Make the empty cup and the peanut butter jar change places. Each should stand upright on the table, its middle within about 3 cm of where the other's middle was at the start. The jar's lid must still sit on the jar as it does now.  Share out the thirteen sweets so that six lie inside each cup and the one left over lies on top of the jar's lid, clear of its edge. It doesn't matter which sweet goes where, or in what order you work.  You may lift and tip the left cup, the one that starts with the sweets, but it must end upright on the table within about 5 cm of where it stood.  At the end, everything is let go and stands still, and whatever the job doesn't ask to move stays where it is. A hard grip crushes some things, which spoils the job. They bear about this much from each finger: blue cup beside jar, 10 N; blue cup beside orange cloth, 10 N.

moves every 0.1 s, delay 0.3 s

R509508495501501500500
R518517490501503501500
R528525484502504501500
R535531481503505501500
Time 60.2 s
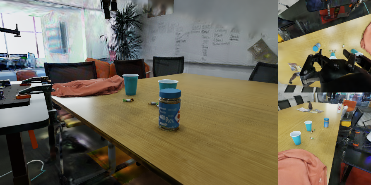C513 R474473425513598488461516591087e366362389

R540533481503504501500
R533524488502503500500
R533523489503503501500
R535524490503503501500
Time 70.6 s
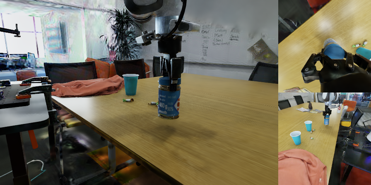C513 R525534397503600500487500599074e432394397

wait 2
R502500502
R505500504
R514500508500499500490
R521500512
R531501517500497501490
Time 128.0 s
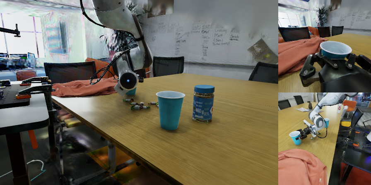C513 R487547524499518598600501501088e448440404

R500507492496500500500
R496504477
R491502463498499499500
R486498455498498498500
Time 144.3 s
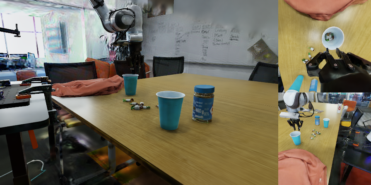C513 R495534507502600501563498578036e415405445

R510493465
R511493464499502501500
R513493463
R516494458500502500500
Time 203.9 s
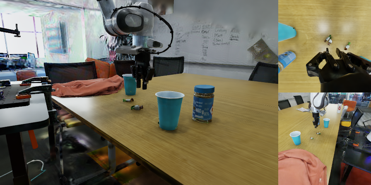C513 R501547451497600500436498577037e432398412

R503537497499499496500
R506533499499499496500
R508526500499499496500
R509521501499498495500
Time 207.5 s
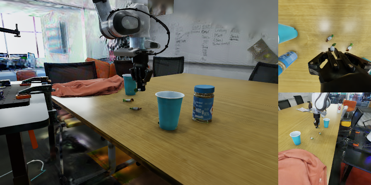C513 R501545450502600499436502576021e430396413

R497497501
hold
R500502500
R501503500
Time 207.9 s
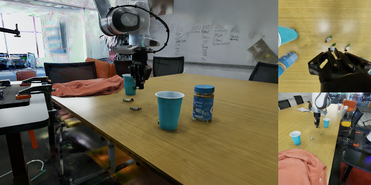C513 R499543449500600500436500577021e429394411

R502502500
R503502500
R503502500
R503502500
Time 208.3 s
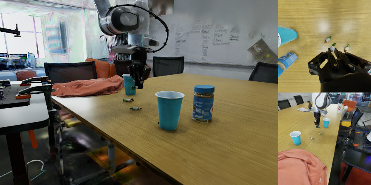C513 R499543449500600500435500576021e429394411

R502502501
R502502501
R502502501
R502502501
R502502501
R502502501
R502502501
R502502501
R503501501
R508494490500502500490
R512486480500505500490
R516482467500507500490
R517479458499507500490
R516477454499508501490
R509479465499506501490
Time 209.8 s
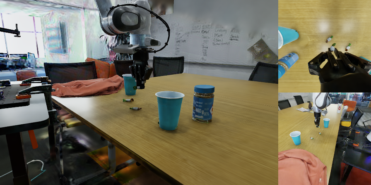C513 R502542446501600501438500579021e429394409

R508480467499506502490
R508481466499506502490
R511481461499507502490
R508483467499505502490
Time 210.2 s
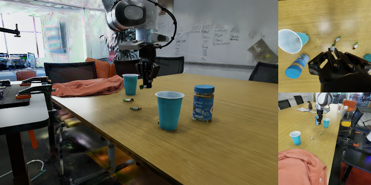C513 R509538434502600500444500583021e430392404

R509483465500506502490
R510483464500506502490
R512483460500507501490
R509485467499505501490
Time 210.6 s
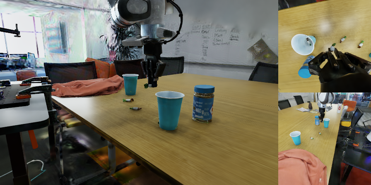C513 R513535424501600500450500587021e430391400

R509486466499506502490
R508487469500506502490
R509487469500506502490
R508489471500505502490
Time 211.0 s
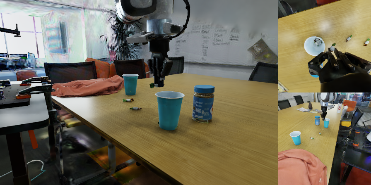C513 R518533413502600500456501590021e430391397

R506491478500504502490
R504494483500503502490
R503497487500503502490
R502499488
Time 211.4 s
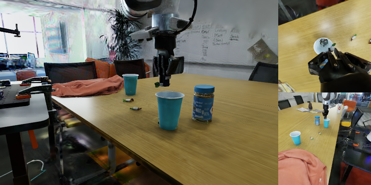C513 R522530404501600500461501592021e430391394

R502501489
R502502489500502502490
R503502490
R503501490500502501490
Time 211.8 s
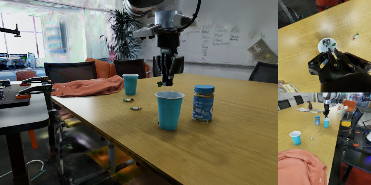C513 R523530400501600500463501593021e431392392

R502501491
R501500493
R500499496
R499499498
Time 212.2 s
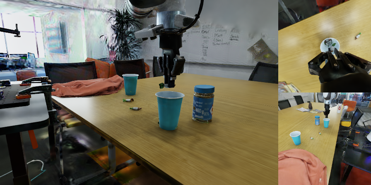C513 R524531398501600500465501594021e431393392

R499499499
R498499499
R498499499
R498499499
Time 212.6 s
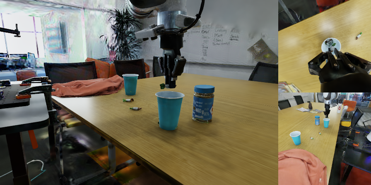C513 R525531397501600500465501594021e431393391

R499499499
hold
hold
hold
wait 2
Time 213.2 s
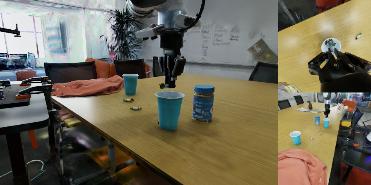C513 R525530397500600500465500594021e432393391

R502509501
R505518501
R506529502
R508537502
R508539502
R509539502
R509527501500500497514
